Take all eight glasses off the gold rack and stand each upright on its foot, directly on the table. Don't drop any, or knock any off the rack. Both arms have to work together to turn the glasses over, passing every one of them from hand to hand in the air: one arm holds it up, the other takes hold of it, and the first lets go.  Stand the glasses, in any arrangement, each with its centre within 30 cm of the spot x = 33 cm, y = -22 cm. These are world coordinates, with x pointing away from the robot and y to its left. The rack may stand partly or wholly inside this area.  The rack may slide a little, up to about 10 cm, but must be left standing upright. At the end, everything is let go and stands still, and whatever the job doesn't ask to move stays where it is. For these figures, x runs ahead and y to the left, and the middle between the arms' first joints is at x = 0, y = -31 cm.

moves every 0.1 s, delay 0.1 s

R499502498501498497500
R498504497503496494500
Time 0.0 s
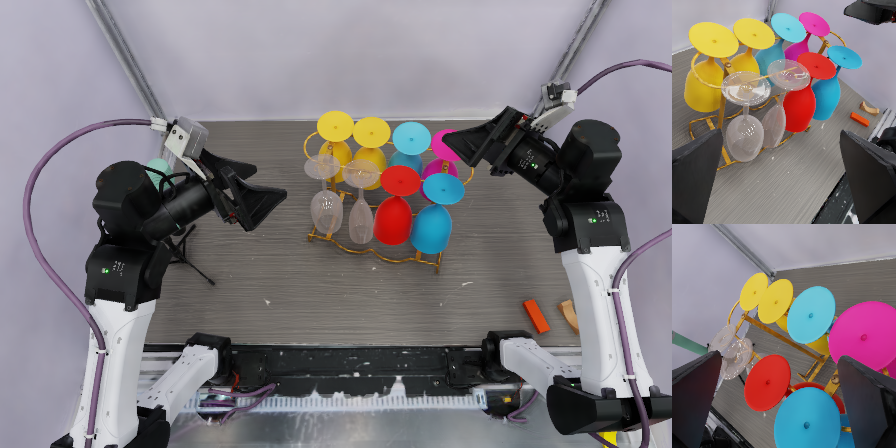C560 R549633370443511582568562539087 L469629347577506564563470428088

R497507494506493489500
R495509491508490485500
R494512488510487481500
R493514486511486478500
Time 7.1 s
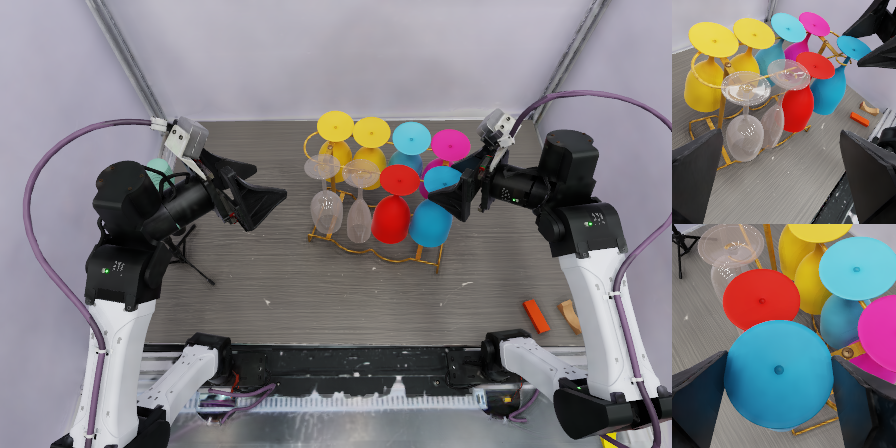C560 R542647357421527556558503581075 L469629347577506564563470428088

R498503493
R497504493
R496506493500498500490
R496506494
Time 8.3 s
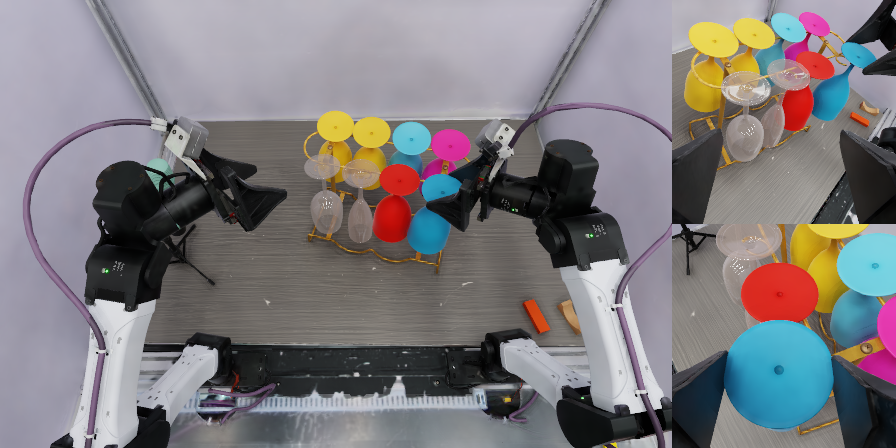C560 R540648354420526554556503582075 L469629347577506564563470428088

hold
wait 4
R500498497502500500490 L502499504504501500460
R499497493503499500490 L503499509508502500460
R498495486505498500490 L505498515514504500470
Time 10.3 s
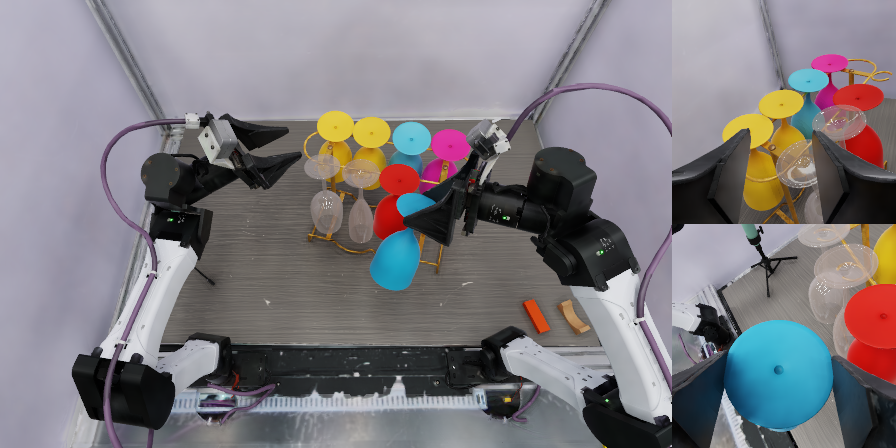C560 R525637340412522541547541578075 L478629368589474538544527414047

R481489508468504510490 L514484497537506503500
R483485509469503511490 L516487495536506503500
R483484510469502512490 L519489493535507503500
R484484512469501512490 L520490491534507503500
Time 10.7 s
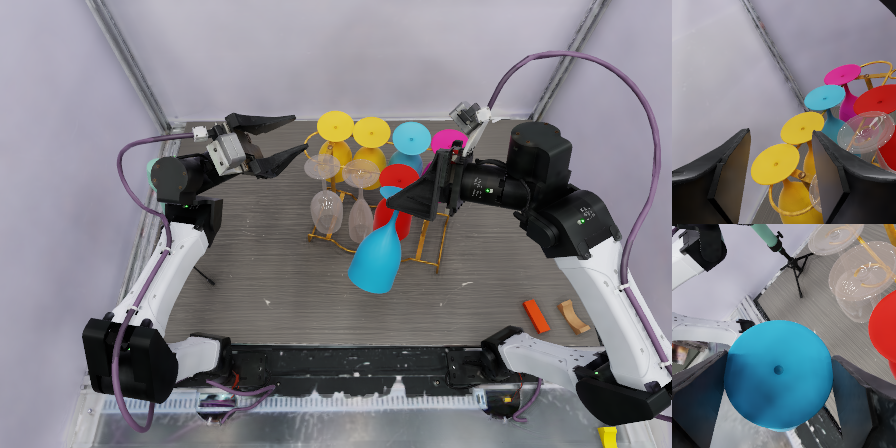C560 R519634344411524538544565562075 L482627369592468523538553424047

R486484514469500513490 L520490489534506503500
R488481516470499514490 L521488487534506503500
R491479519471499514490 L522484485535506502500
R492476521472499515490 L523483484535506502500
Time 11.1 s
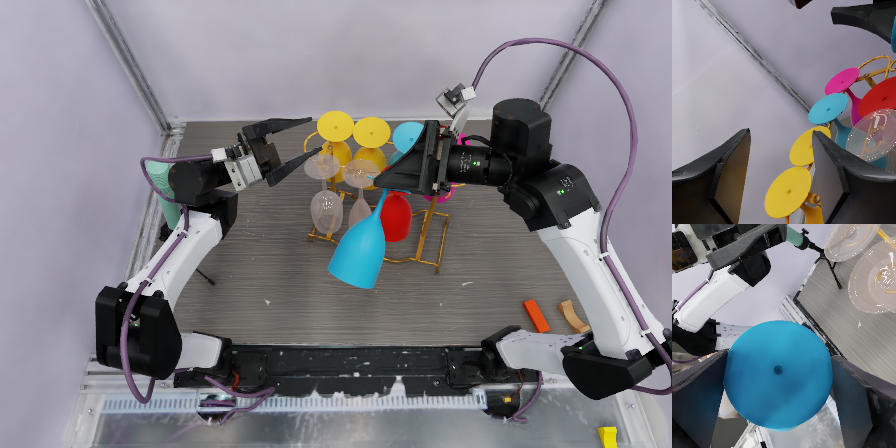C560 R514632349408524531536584540075 L489628367594468507529573438047

R493475522473498516490 L523483484535506501500
R496475522474497516490 L523485483533506501500
R498475523475496516490 L523487484532506501500
R500479516482497512490 L516488488523503500500
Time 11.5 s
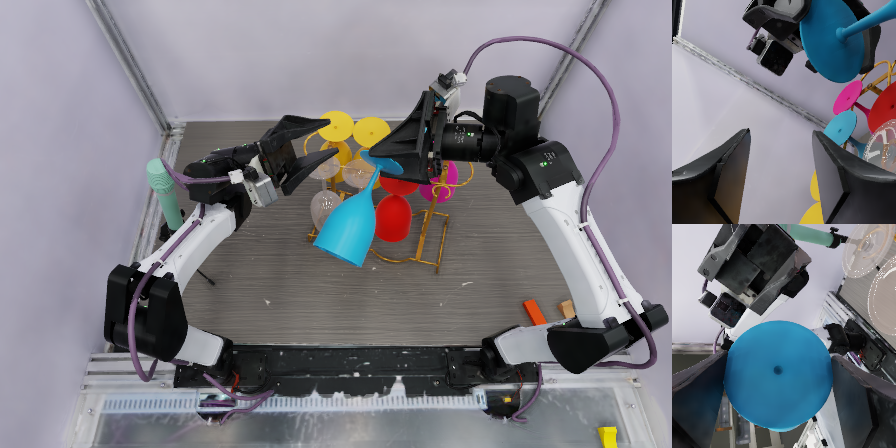C560 R512627357405519525523596517075 L496626363595471490523589460047

R501480513484496510490 L515489489520503499500
R502481509486496509490 L514490491517502498500
R503481511487496509490 L516489491516503498500
R504486511489497507490 L515491494512502498500
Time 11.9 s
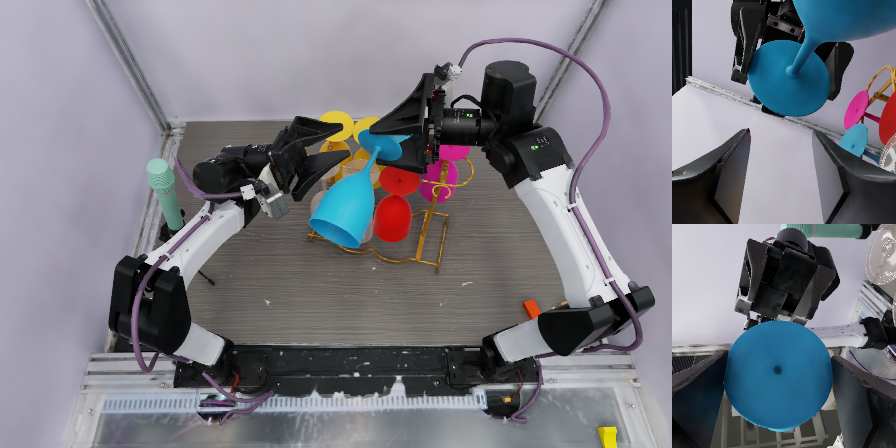C560 R511623361403513520514599504075 L501626360594473481522594475047

R503490509491498505490 L513490495509501498500
R503490507493498504490 L511490496507501497500
R504490506495499504490 L511490498505501498500
R504491507495499504490 L511491499504501498500
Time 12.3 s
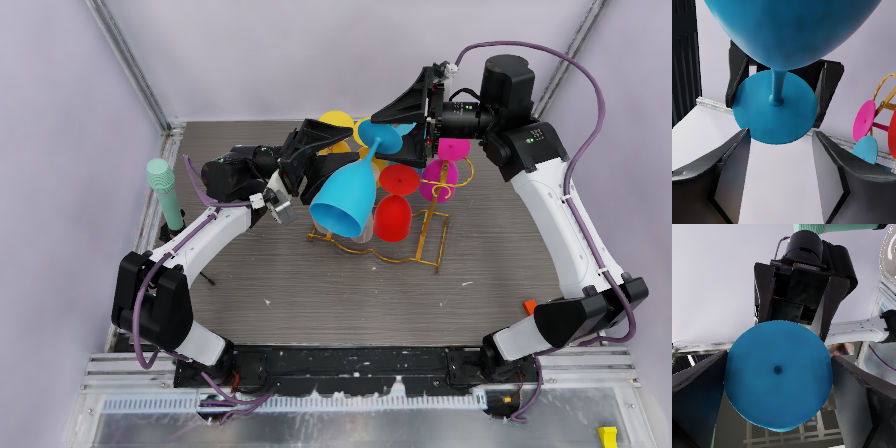C560 R511622362402511517510599497075 L504625358594474477522596482047

R504493508495500503490 L511492500503500498500
R504495508496500502490 L509493500
R503497507496500501490 L506493502
R504497506 L504492503
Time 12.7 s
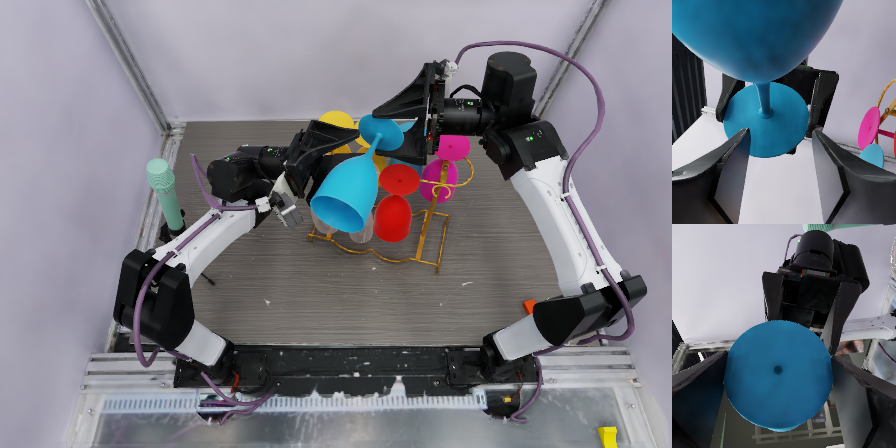C560 R511621363402509516508599494075 L506625357593474474523596485047

R504497505 L503492504
R504497505 L503492503
R504497505 L503491503
R503498505 L502493503
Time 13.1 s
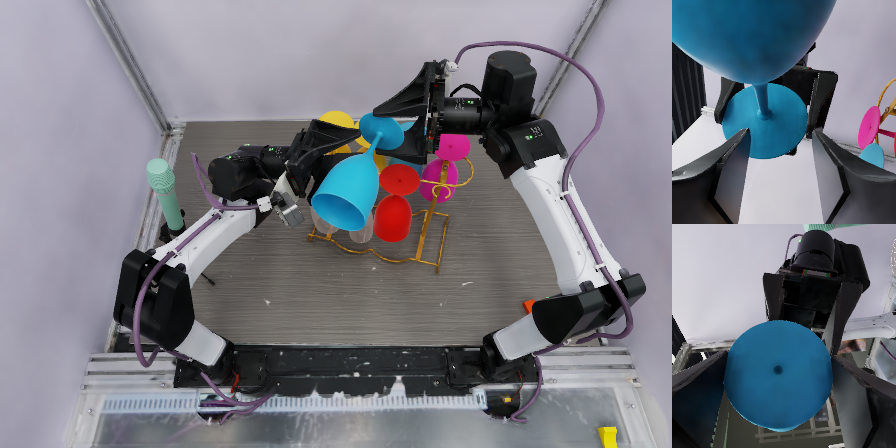C560 R512620364402509516508599493075 L506624357593474474523596486047

R501499503 L501494503
L500497503
L500498503
L500498502
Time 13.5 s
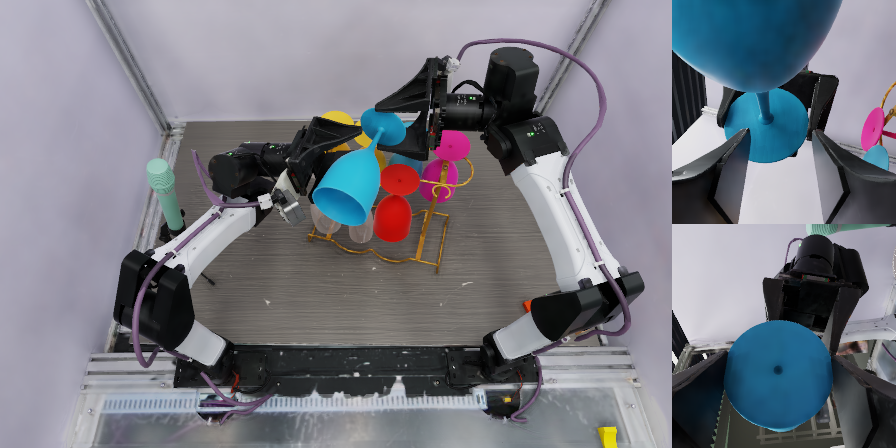C560 R512619365402508517507599493075 L507623357593474475523596485047

hold
hold
hold
hold
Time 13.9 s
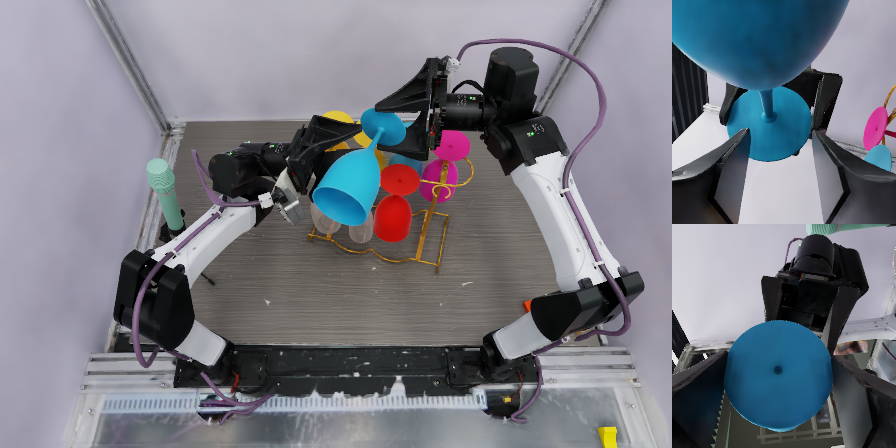C560 R512619365402509517507599493075 L507623358593473476524596485047

hold
hold
hold
L507495495502503499500
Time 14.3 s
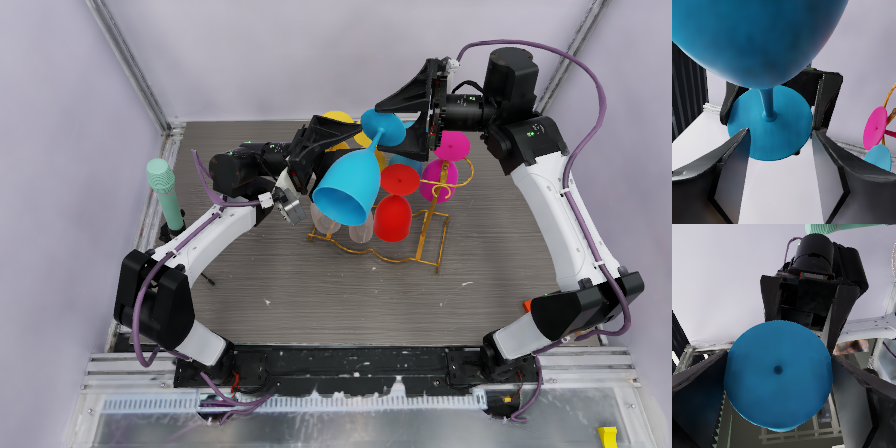C560 R512620365402509517508599492075 L507623358593473476524596485047

L514490491504506498500
L516489490504506498500
L512492492503505499500
L507495494502503499500
